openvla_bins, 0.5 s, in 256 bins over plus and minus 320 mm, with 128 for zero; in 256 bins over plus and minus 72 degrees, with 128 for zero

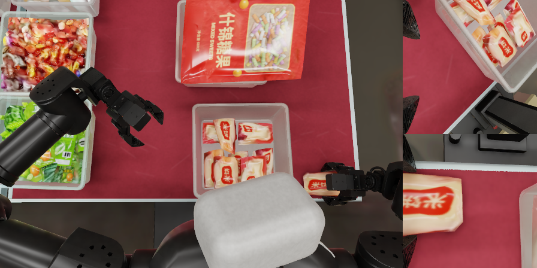R 412 171 1103, -30 16 94, 1 -98 17, 81. L -144 -1 948, 38 46 80, -65 75 -13, 73. Camera 1124, 0 -17 -99

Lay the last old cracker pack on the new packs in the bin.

128 128 127 128 128 128 174 128 128 128 128 128 128 203
